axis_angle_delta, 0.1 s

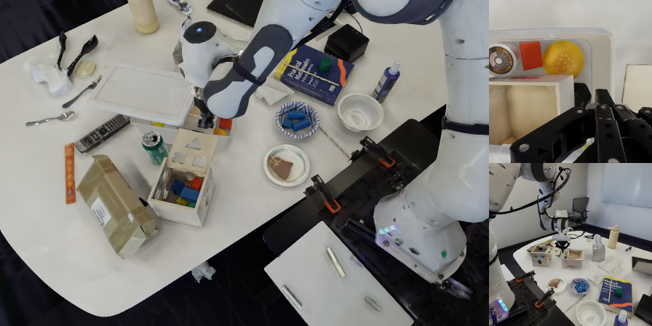R 550 191 146, 0 1 -100, -63 78 1, 0. Camera 60 470 978, 35 -30 -89, -63 -78 1

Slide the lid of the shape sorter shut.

position: 0.2 0.2 -0.8; rotation: -0.33 -0.22 -0.92 1.4; gripper: 0.0
